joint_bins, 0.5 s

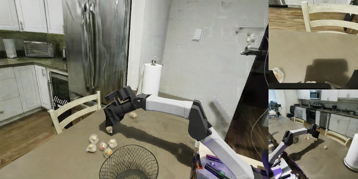R joints 0 145 139 -31 -5 -4, 656 9 51, 81 8 -59, 10 -99 0, 50. Camera 254 533 499, 43 -83 -35, -88 -48 7

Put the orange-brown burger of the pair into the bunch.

128 127 125 130 129 128 170
